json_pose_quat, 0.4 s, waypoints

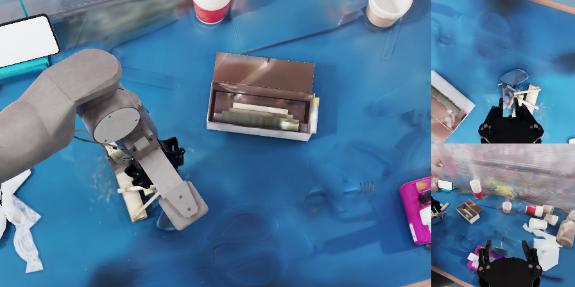R 265 -438 262, 76 32 -57, 38 -93 -1, 70. L 348 81 55, -21 -14 -97, -42 91 -4, 24. Camera 164 36 973, 23 -4 -97, -18 -98 0
{"right": {"position": [0.265, -0.438, 0.262], "rotation": [0.092, -0.869, -0.170, -0.456], "gripper": 0.070}, "left": {"position": [0.348, 0.081, 0.055], "rotation": [0.121, 0.209, -0.969, 0.047], "gripper": 0.024}}

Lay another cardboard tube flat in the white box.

{"left": {"position": [0.321, 0.139, 0.049], "rotation": [0.120, 0.102, -0.987, 0.013], "gripper": 0.023}}
